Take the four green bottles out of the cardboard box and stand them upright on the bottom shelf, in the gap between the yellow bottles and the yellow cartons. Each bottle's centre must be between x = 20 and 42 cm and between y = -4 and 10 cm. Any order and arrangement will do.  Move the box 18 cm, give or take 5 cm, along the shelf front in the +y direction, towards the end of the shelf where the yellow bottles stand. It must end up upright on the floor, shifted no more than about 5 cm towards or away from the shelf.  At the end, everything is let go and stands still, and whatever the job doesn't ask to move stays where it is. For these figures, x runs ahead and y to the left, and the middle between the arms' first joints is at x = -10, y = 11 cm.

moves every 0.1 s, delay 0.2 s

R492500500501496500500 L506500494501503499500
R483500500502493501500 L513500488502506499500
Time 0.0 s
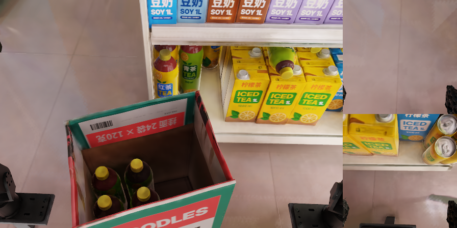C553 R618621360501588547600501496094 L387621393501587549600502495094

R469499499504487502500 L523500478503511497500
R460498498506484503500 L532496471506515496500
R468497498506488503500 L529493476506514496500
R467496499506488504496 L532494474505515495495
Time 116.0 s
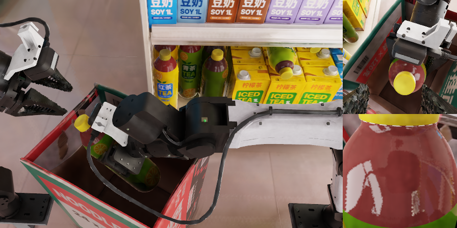C553 R467635331429563531533491594069 L454601335575566505500507400051

R502419497501501525490 L495539500492501519500
R502419498501501525490 L494539500493500519500
R502418499501501525490 L493539500493500519500
R502421500501501525490 L492536499493500518500
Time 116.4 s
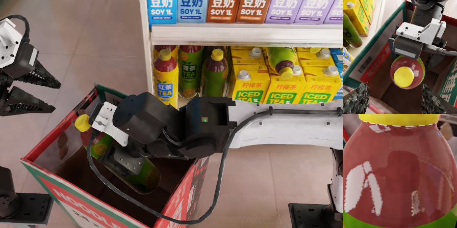C553 R467635331429563530533493594069 L452599335578562505500508400051

R500428500501501523490 L489529497494500515500
R503428497499501523490 L473517498496496505500
R507432496498501521490 L465509500497493498500
R510435494496501520490 L460499499498493492500
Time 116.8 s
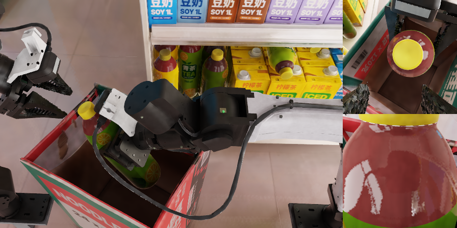C553 R470621331422555531534496594069 L454607337571571503500504400051

R508445495497501517490 L470494491499498491500
R510447496497502515490 L481497488497501493500
R512448497497502514490 L487501486496504495500
R511456499498502511490 L490503488495503497500
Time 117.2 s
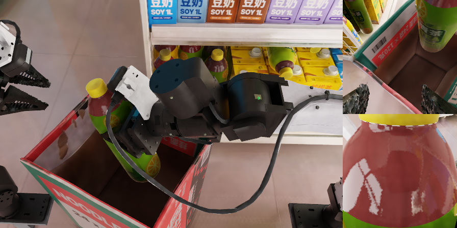C553 R475608329417546530535503593069 L444604341576563514512507401051

R514455501499502510490 L492504487495504498500
R516453502500503510490 L495503483496505499500
R514456502500503509490 L496504484495504500500
R517455505501504510490 L496504485495504501500
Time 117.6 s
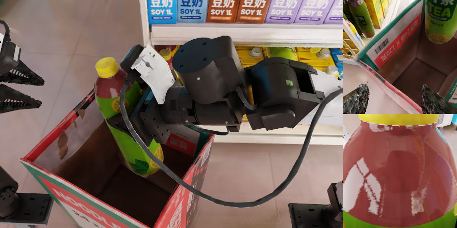C553 R480595329414540531537507593069 L442603341579559514513507401051

R518455508501505510490 L496505486495503501500
R520454511502505509490 L496505486495503501500
R513464509501504508490 L496504489496502501500
R515469515503504507490 L497503492497501501500
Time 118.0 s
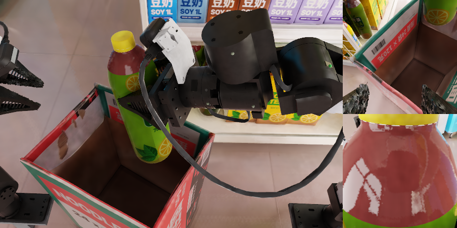C553 R487583330413535534539508592069 L442604340580559512511505401051

R518475521505505506490 L498502496
R522477528506507504490 L499501498
R515480524506506504490
R517483526508505504490
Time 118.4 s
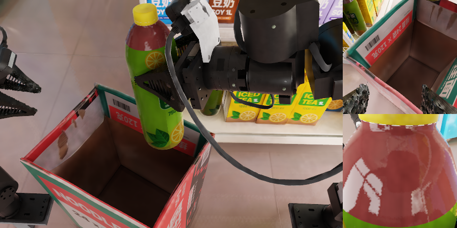C553 R494576333413531538542508590069 L441605338579560509510502401051

R518486528509504504490
R521490533510505503490
R510494525509503502490
R505501523508502502490
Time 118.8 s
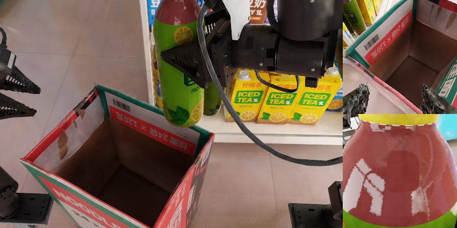C553 R506571342416528547550504587069 L441605338579560509510503401051

R502509525508501501490
R504516531509502500490
R498508526508501502490
R496506522508500505490
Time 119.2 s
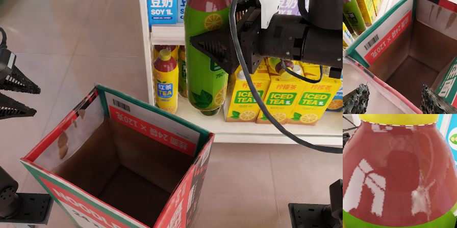C553 R515574349420529553555498584069 L441605338579560509510503401051

R496506520508500508490
R499514524508500507490
R495508521508500506490
R493510519508500507490
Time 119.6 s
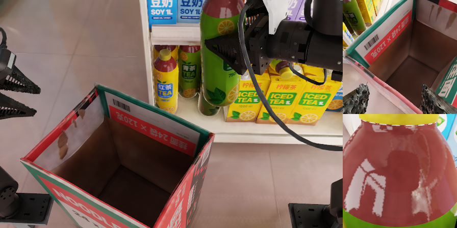C553 R521580354423529557558495581069 L441605337579560509510503401051

R491512517508500509490
R494521520507501509490
R492512518507501508490
R490511518507501508490
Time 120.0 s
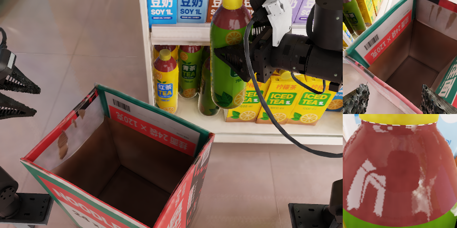C553 R527591360426529561562494578069 L441605337579560509510503401051

R490512517507501509490
R493519518507502510490
R492513515507501508490
R490514515506501508490
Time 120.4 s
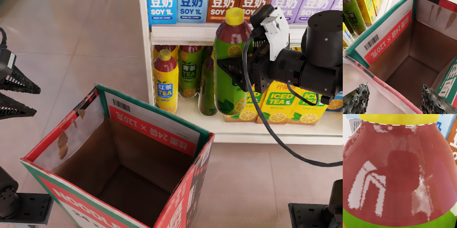C553 R529599363429529564565494576069 L441605337579560509510503401051

R490515516507502509490
R492521517507504510490
R492514515506503509490
R491515516506505509490
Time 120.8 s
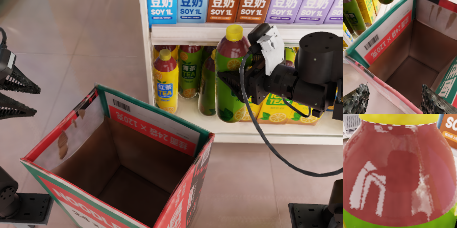C553 R531610365431529566568493573069 L441605338579560509510503401051

R491515517506506511490
R492521518506508511490
R493514515505506510490
R490515514505507510490
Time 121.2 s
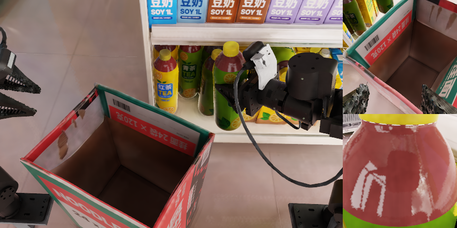C553 R531622367434529569570493571069 L441605338579560509510503401051

R486516514505508511490
R484525514505510511490
R484523512504507509490
R482527510503508508490
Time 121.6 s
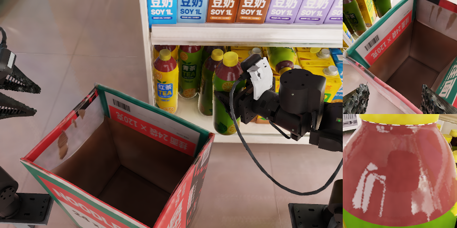C553 R532631370439526575576494565069 L441605338579560510510503401051

R481527510503510508490
R478529509504512509490
R476534511503513509490
R478536514502514509490
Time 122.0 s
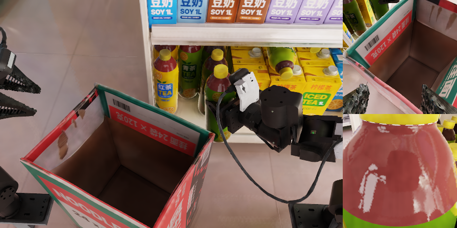C553 R527642371444527578580494560069 L441605338579560510510503401051

R486523513503512509490
R489512520504510509490
R490503527504509509490
R487503535504509508490
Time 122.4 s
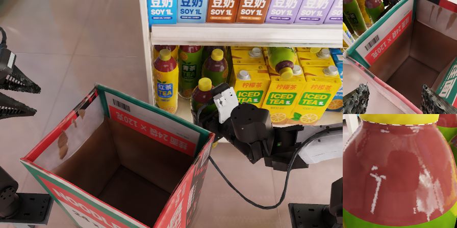C553 R522653373450528582584494553069 L441605338579560510510503401051

R486504540503510506490
R484500542504510507490
R483497540504509507490
R487496530504507507490
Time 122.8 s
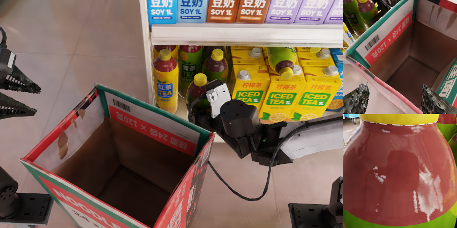C553 R519656382456527586588494547069 L441605338579560510510503401051

R490497527504505506490
R491499526503504505490
R490501527503504504490
R490502523503503504490
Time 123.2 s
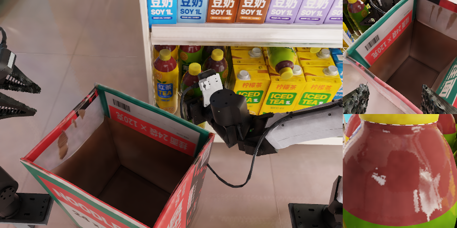C553 R516655389459525588590496543069 L441605338579560510510503401051

R490505518503501504490
R491508515502500503490
R490509515502500503490
R491507514503499503490
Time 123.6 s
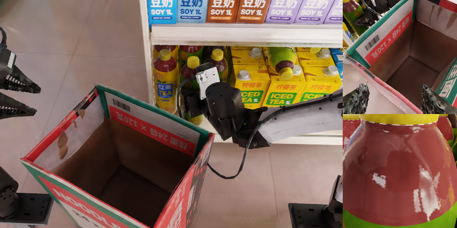C553 R515655394462524589592497540069 L441605338579560510510503401051

R491508512503499504490
R491509509503499504490
R492511508503499504490
R492509507503499504490
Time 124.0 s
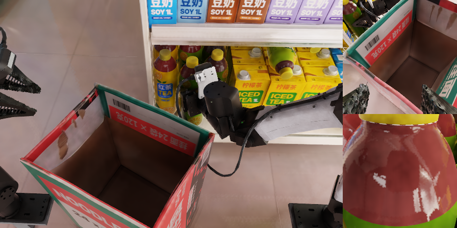C553 R515657396463525589592497539069 L441605338579560510510503401051

R493507507503499504490
R494505506503499504490
R494505506503499504490
R494505506503499503490
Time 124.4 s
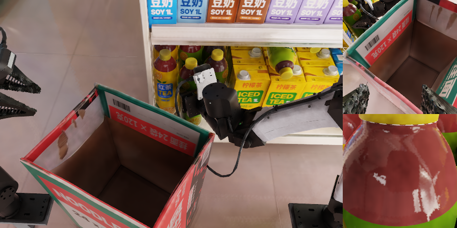C553 R514658396463524589592497539069 L441605338579560510510503401051

R494506506503499503490
R495505505502499503490
R497503504
R498503502
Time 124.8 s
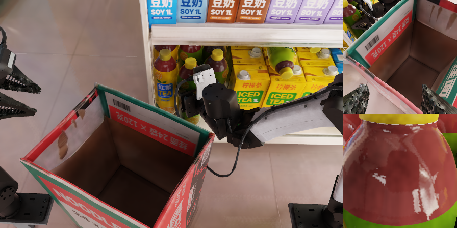C553 R513658397462522590592498539069 L441605338579560510510503401051

R499503500
R499503500
R500504499
R500503499
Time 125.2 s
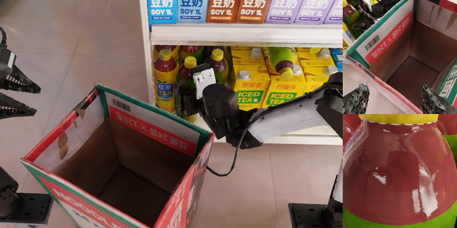C553 R513658398461520590592500540069 L441605338579560510510503401051

R500503499
R500504499
R500503499
R500503499
R500503499
R500503499
R500502499500500499514
R501502500500500499509
R501501499500500499507
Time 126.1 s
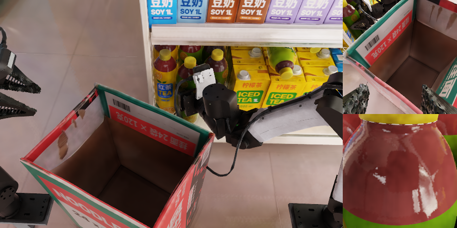C553 R513658398461520590592500540069 L441605338579560510510503401051

R504515498497500493500
R511524487494500490500
R516526476494500489500
R523526464494501489500
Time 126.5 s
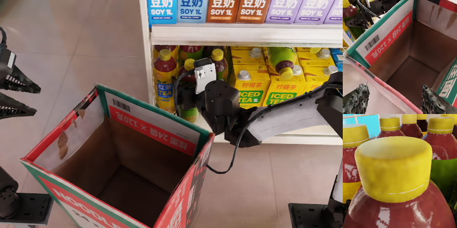C553 R511651399459512591591505540077 L441605338579560510510503401051

R529528455494501489500
R525529465494502489500
R528526468495498489500
R534524469495495488500
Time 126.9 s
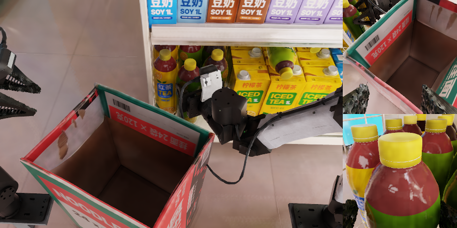C553 R514650388457511590590505542077 L441605338579560510510503401051

R534525471495494487500
R529517467496488486500
R526518465496482482500
R522529469495483480500
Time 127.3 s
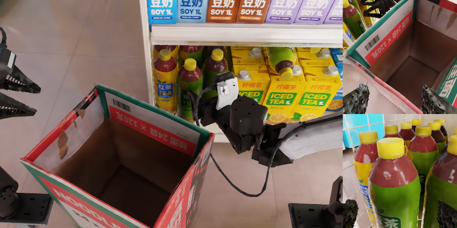C553 R522644382454507589589507545077 L441605338579560510510503401051

R519530470496480477495 L501500500499498500500
R517537470495478473495 L501500501498495499500
R518537469496475470500 L502499501496492498500
R516533466496473470500 L502497504495488497500
